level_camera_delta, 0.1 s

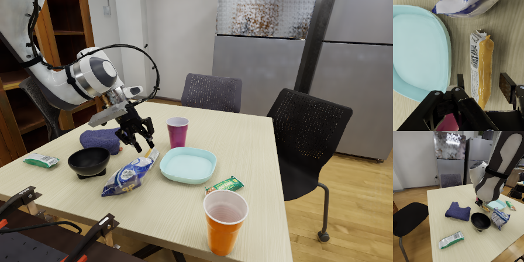R -165 375 638, 45 89 -8, -88 46 15, 50. Camera 436, 2 43 90, 100 -4 0

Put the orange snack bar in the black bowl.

R505522502502501502501
